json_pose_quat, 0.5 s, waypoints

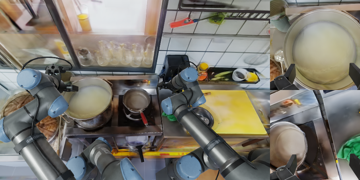R 467 -236 276, 32 16 -93, -22 -95 -24, 87. L 374 362 422, 46 -1 -89, -3 -100 0, 88. Camera -88 -2 1091, 57 -2 -82, -1 -100 1
{"right": {"position": [0.467, -0.236, 0.276], "rotation": [0.102, -0.975, 0.127, -0.153], "gripper": 0.087}, "left": {"position": [0.374, 0.362, 0.422], "rotation": [0.003, 0.972, -0.012, 0.235], "gripper": 0.088}}

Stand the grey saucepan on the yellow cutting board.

{"right": {"position": [0.458, -0.136, 0.116], "rotation": [0.147, -0.958, 0.243, -0.036]}}
